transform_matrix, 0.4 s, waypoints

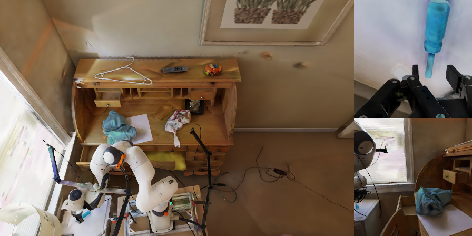R 20 580 133, -19 28 -94, -85 -53 1, 40. Camera -377 -51 1838, 56 -8 -83, -14 -99 1
matrix: 0.492 -0.851 -0.185 0.020 -0.805 -0.525 0.276 0.580 -0.332 0.014 -0.943 0.133; gripper: 0.040

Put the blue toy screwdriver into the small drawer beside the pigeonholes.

matrix: 0.481 -0.858 -0.183 0.016 -0.806 -0.514 0.293 0.590 -0.345 0.007 -0.939 0.120
